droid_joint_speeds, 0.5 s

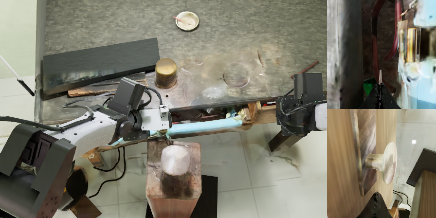R joints -4 110 45 -2 -2 87, 366 -332 -54, 40 0 -92, -92 1 -40, 0. L joints -31 121 68 -9 5 60, 389 55 -34, 34 -32 -88, -93 -1 -36, 4. Camera 25 30 836, 41 -3 -91, -11 -99 -1

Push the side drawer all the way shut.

[0.00, 0.00, 0.00, 0.01, 0.00, 0.00, 0.99, 0.00, 0.00, 0.00, 0.00, -0.01, -0.01, 1.00]
